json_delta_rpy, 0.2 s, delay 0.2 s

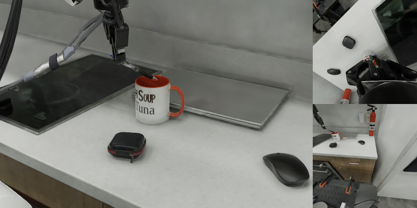R 585 287 168, 9 -6 -99, 53 85 0, 13. Camera -102 -347 476, 72 55 -42, 61 -79 0

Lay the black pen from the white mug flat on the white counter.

{"arm": {"position": {"x": -0.5, "y": 0.2, "z": 1.1}, "rotation": {"roll": -0.1, "pitch": -0.1, "yaw": 0.0}, "grip": 0.00}}
